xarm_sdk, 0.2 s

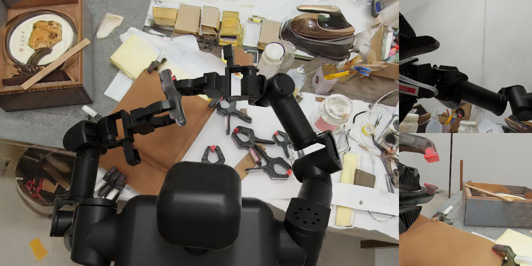R 465 81 247, 4 95 -30, 12 -30 -95, 22. L 377 70 282, 27 -92 27, 4 -27 -96, 67. Camera -37 5 1167, 36 0 -93, 4 -100 1
right.set_servo_cartesian([465.3, 80.6, 246.7, -107.7, -7.1, -0.1])
right.set_gripper_position(199)
left.set_servo_cartesian([377.3, 70.2, 282.1, -74.3, -2.0, -164.4])
left.set_gripper_position(600)

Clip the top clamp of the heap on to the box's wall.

right.set_servo_cartesian([464.7, 78.3, 246.6, -107.7, -7.0, -0.1])
right.set_gripper_position(326)
left.set_servo_cartesian([375.0, 70.2, 281.7, -74.4, -1.9, -164.8])
left.set_gripper_position(508)
